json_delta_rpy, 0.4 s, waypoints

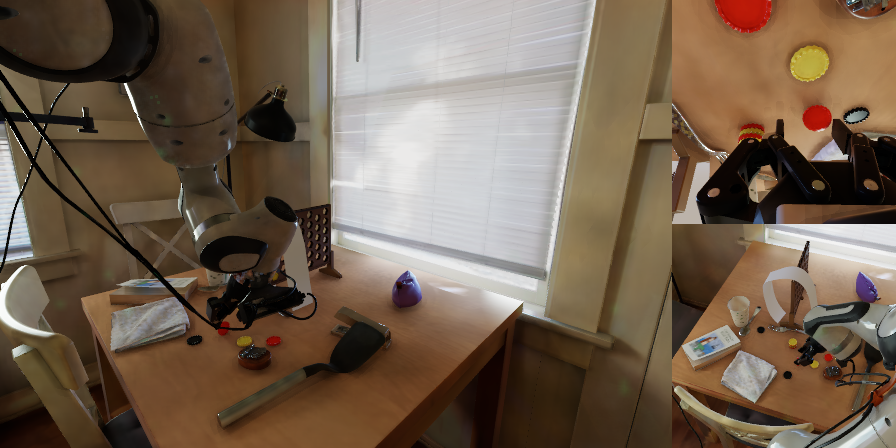R 506 161 33, -8 54 -84, -100 -3 8, 56. Camera 184 -509 429, 69 69 -23, 70 -71 0

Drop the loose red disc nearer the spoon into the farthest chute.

{"arm": {"position": {"x": -8.3, "y": -2.1, "z": 10.4}, "rotation": {"roll": -10.4, "pitch": 3.1, "yaw": -20.3}}}
